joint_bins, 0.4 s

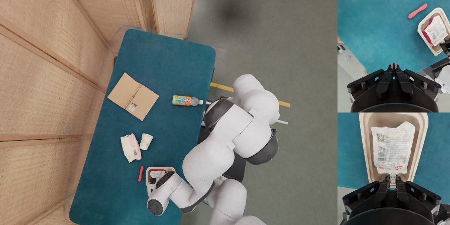R joints 49 32 16 -110 -4 131 0, 240 274 63, -17 -13 -98, 36 -93 6, 14. L joints -2 -14 47 -149 14 133 14, 294 529 177, -7 -6 -100, -43 -90 8, 1. Camera 338 14 1021, 4 -13 -99, -95 -31 0

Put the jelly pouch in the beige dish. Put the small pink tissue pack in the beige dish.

128 130 128 128 127 130 128 10 128 128 128 128 128 128 128 1
